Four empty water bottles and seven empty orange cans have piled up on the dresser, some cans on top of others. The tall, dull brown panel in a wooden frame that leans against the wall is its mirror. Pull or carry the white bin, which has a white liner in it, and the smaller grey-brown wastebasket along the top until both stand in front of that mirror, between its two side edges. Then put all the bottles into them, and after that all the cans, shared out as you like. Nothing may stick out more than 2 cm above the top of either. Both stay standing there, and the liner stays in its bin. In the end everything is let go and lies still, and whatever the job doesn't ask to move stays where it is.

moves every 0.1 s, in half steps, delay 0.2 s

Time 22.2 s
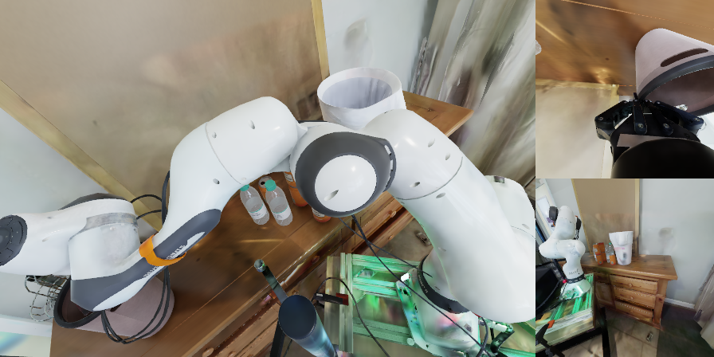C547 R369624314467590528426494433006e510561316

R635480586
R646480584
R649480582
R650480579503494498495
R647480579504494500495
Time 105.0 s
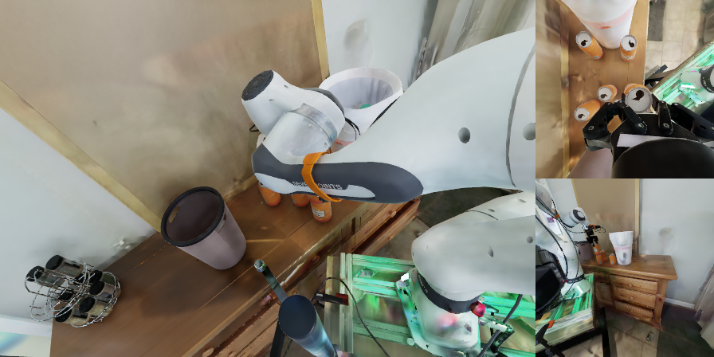C547 R501626360520596517563501423058e571538263

R437346497501420494490
R414356494501420494490
R388384494500426493490
R369410496499432491490
R354434498498436489490
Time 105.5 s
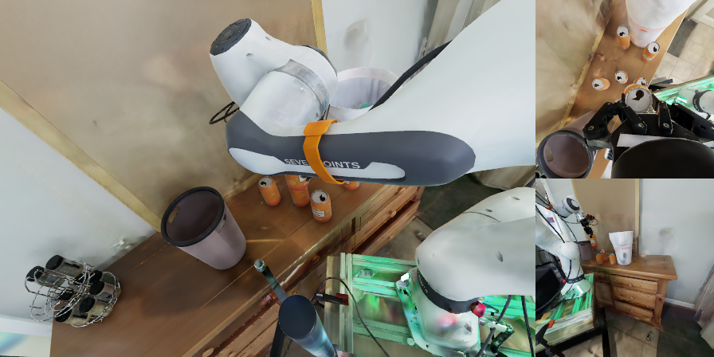C547 R483600357506596527592505462058e573537268

R343448500498440489490
R337456499496440490490
R333458499496440490490
R330464499498438492490
R328468495498438492490
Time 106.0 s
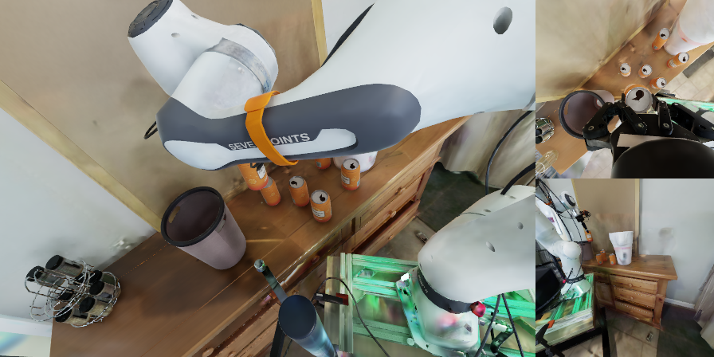C547 R457592355498596528600503494058e565533282

R326478492499438494490
R325482490499438494490
R326492487499440494490
R327496486499440494490
R353504490498448492490
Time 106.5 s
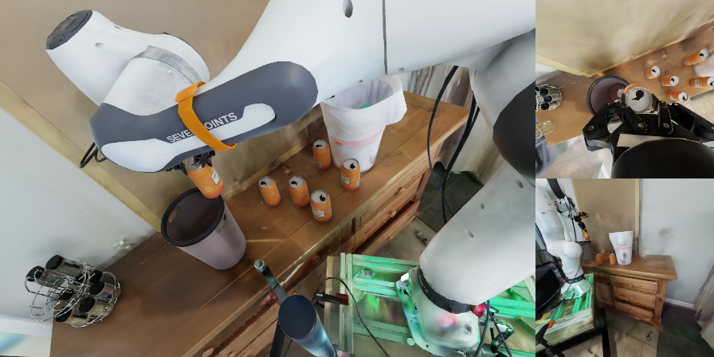C547 R421589350488596527594503533058e547536304

R376506494498456492490
R423502500499472494490
R459492506501482494490
R487484510502488496490
R504478510504492495490
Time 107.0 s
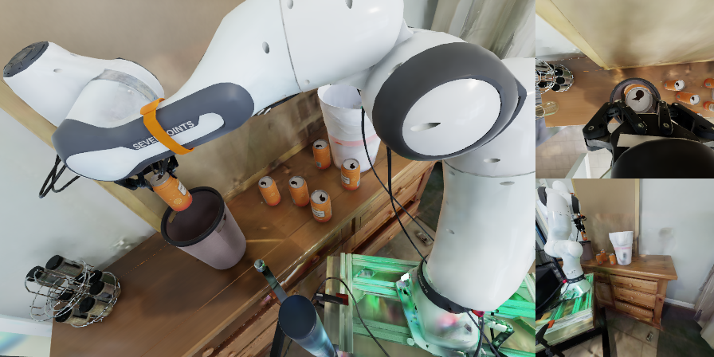C547 R402593348484596521586503551058e533543317

R510476508506492494490
R510480505506492494490
R507486503505494497490
R504494502
R504500502
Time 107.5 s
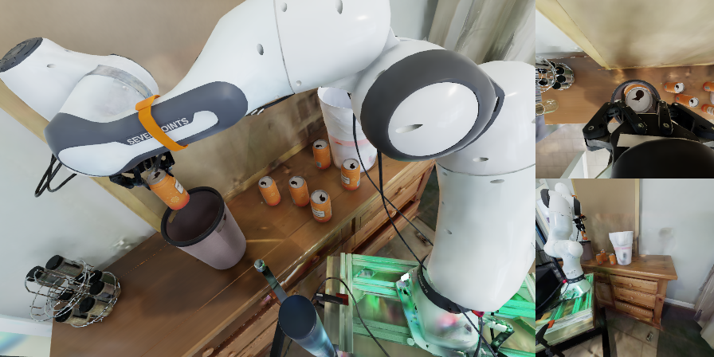C547 R402590348485596522585501553058e531544318

R504502502
hold
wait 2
R504538502
R508576502
R509620504
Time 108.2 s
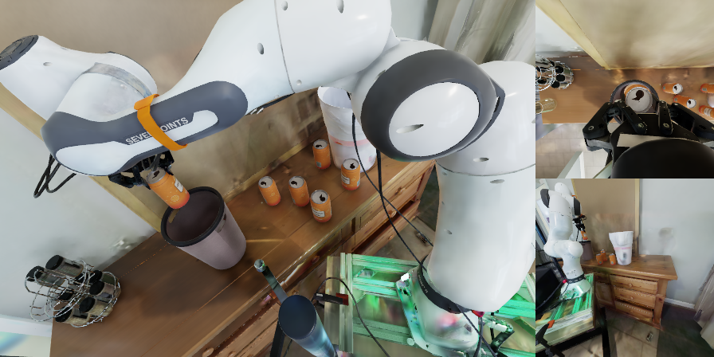C547 R403591348485596523584500554058e531544319

R512648504
R518654506
R519650505502506503490
R517620504502506503490
R511594503503506505490
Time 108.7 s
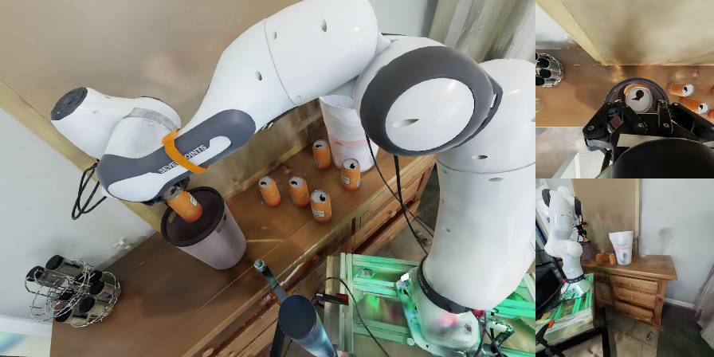C547 R403615348487597522583499556058e532544321

R504574502501506506490
R502564503501506506490
R499566503500506507490
R498572504500508507490
R497582502499508506490
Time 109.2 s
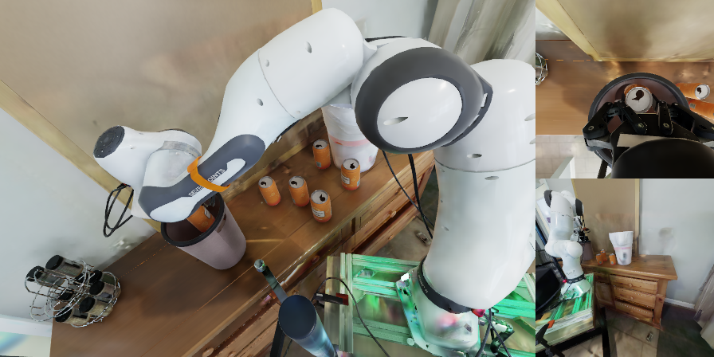C547 R405631348487597523583498556058e531546323

R498588501499506506490
R496590498499506506490
R495590496499506506490
R495584496499506506490
R494578494500506507490
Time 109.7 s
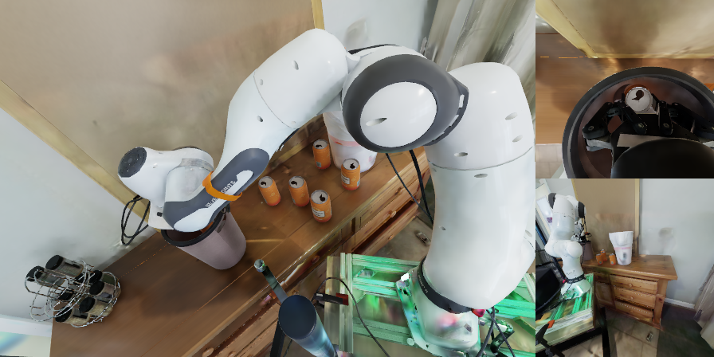C547 R405647349487597523583498556058e529549326

R495552496500506507490
R495530496500506507490
R496512498499506506490
R496502498501506506490
R496500498501506506490
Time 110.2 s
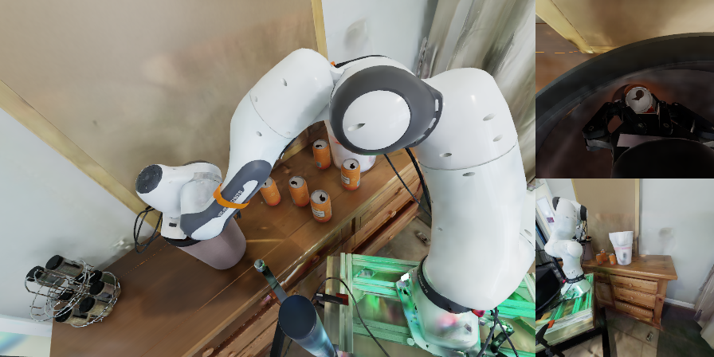C547 R405655348487597522583498556058e526551328

R496500498501506506490
R499500498500504504490
hold
R504500502
R504498502
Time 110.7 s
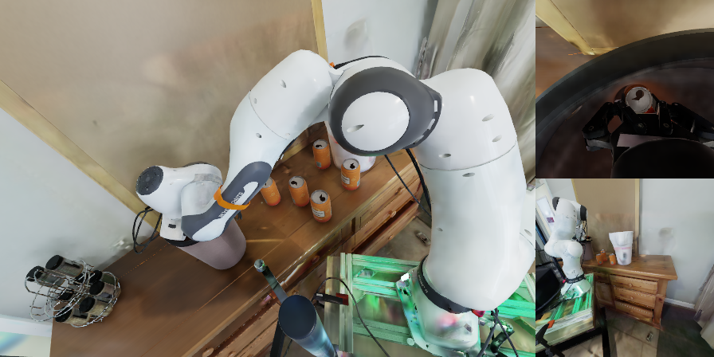C547 R404655348486596523584500554058e526551328

R506496501
R504496500
R503496501
hold
hold
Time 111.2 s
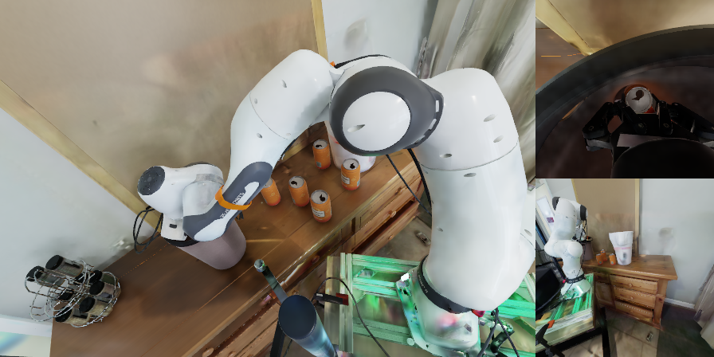C547 R404655348485596523584500554058e526551328

hold
hold
R500502500500500500514
R500502500500500500514
R499500498500500500514
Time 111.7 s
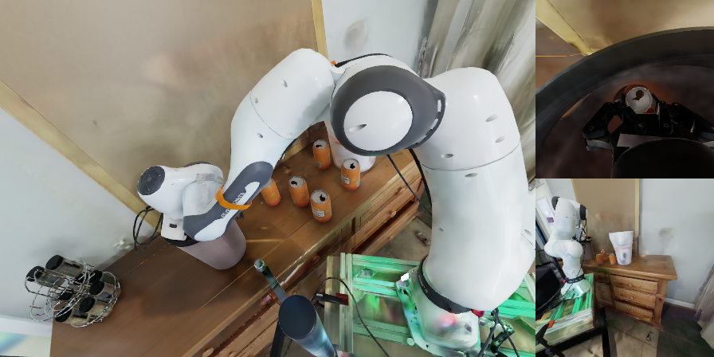C547 R405655348485596523584500554061e527551328

R499500498500500500507
hold
hold
hold
hold
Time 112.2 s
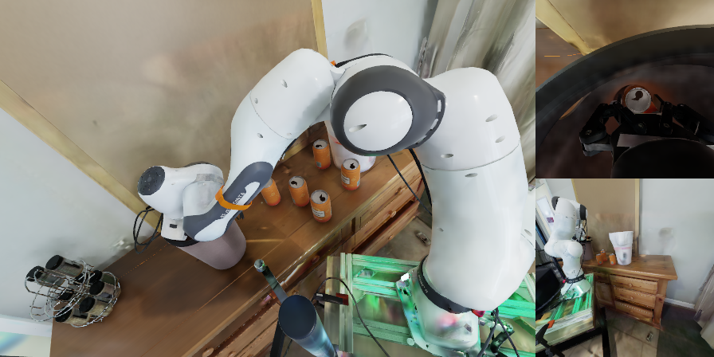C547 R405655348485596523584500554071e527550327

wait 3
R500464500
R500430500
R500378500
R505342497
R510320496495500496500
R512314497494498494500
R531322509492512495500
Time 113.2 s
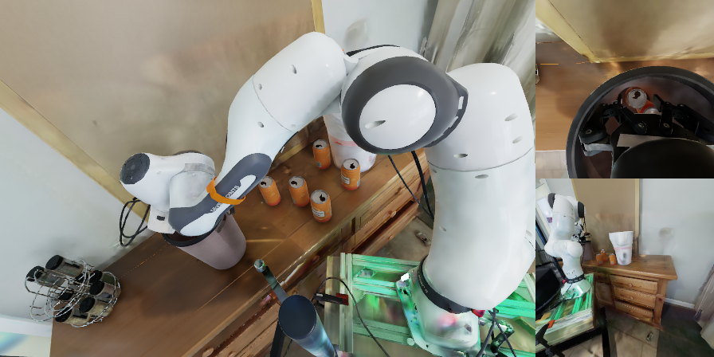C547 R403636349483595526585501552071e531546323

R546332521491526494500
R576360543490552495505
R597384555489574497505
R613420565488590500506
R620446569488598500500
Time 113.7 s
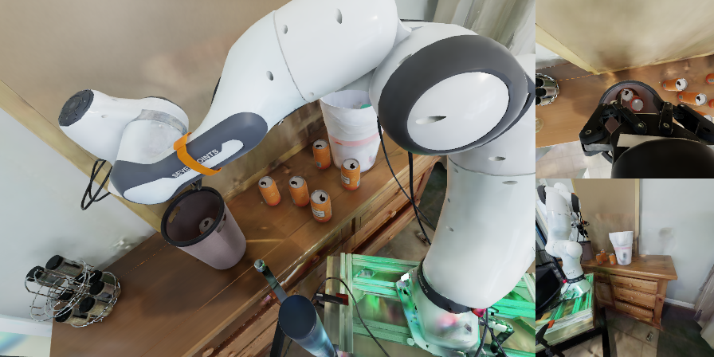C547 R412604355490595530595500531076e537541317

R623478570490602499500
R624502567490604499500
R622536566489604502506
R621562564489604502506
R625590562491604501507
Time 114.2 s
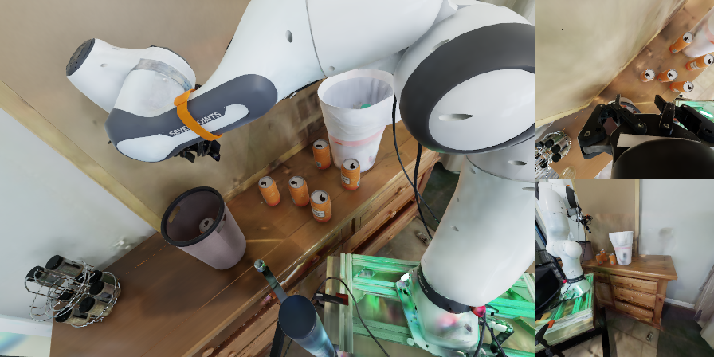C547 R435599372510595529592502461082e543538315

R627606558491602501500
R610624545491588501500
R591634533494576501500
R555650513495550503500
R526664496493530504500
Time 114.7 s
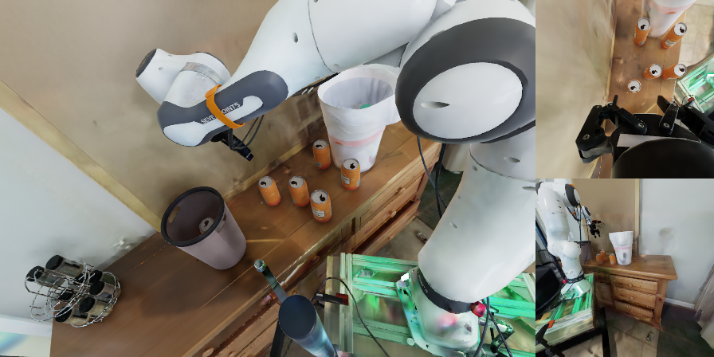C547 R456619386524595518555502416086e545538319

R505648485492514502500
R499628487494508501500
R496580493
R494542499
R494516501
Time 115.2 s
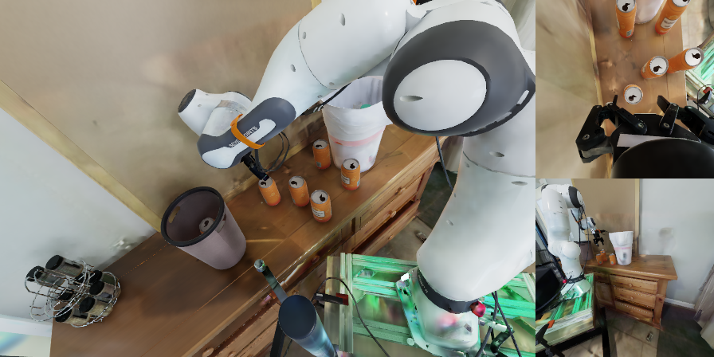C547 R459643384525596513545500411086e544540322

R495504503
R495504503
R497504502
R497504502
R497504502
R497504502
R497502499
hold
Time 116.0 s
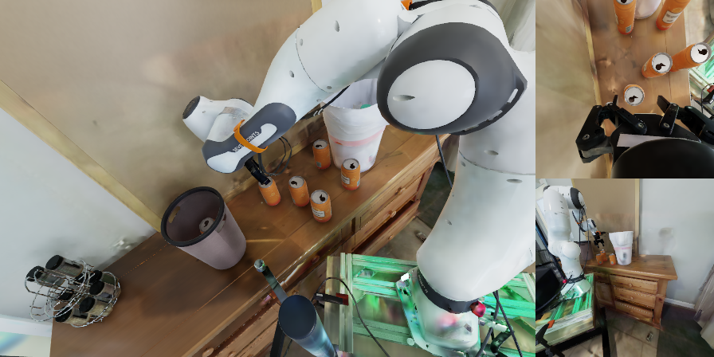C547 R458644385525596513545501411086e544540324

hold
hold
hold
hold
hold
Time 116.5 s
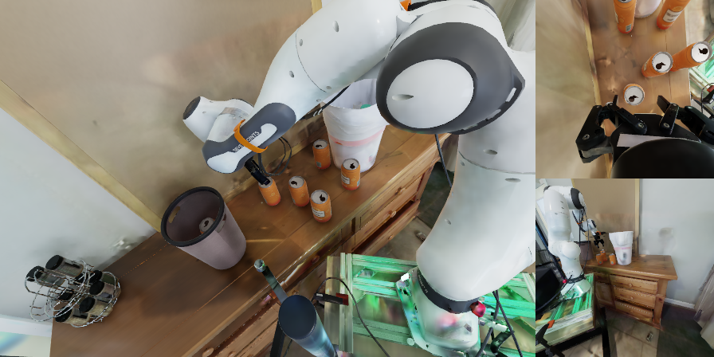C547 R458644384524596513545500411086e544540324

hold
hold
R500524500
R498548501
R497572502
R497586502
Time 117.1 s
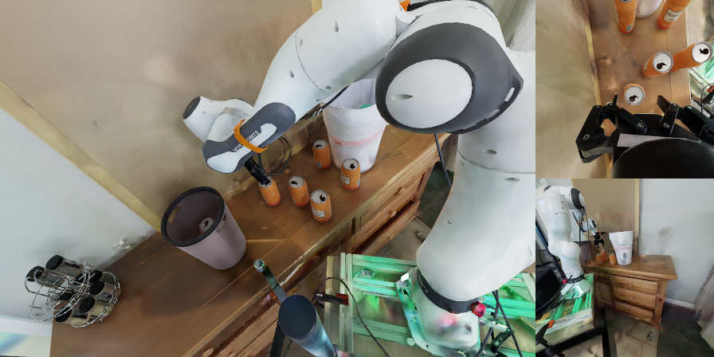C547 R458646385525596513547500412086e543542326

R500574500
R503556498
R504532500503506501500
R506516499504506502500
R506506499506506501500
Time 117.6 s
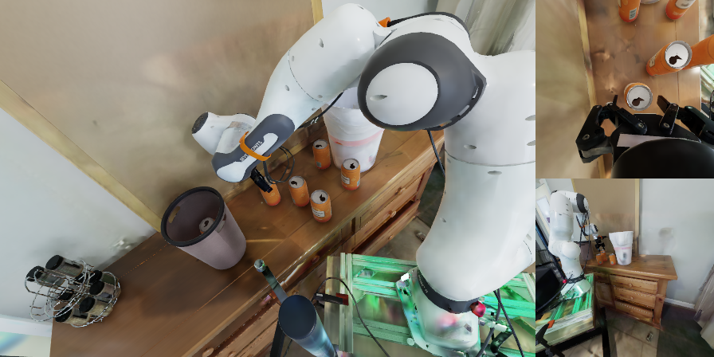C547 R457657385525596511548498412086e540544330

R506504499506506501500
R508504498506506501460
R508504498506504501460
R508504498506504501460
R510502496504504500460
